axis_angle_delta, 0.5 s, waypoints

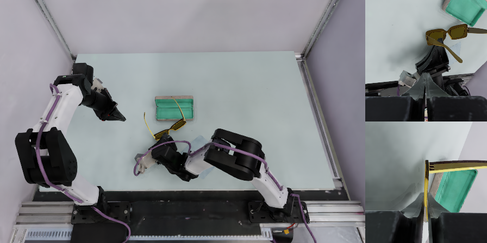R 297 97 23, 76 44 -47, 39 27 88, 4. L 306 240 165, 24 -39 -89, 49 -74 45, 0. Camera -177 0 950, 51 2 -86, 0 -100 -2

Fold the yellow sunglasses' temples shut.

right position: 1.0 3.0 3.8; rotation: 0.64 -0.76 0.15 12.2; gripper: 0.0
left position: -0.1 -0.1 0.1; rotation: -0.48 -0.27 -0.83 0.7
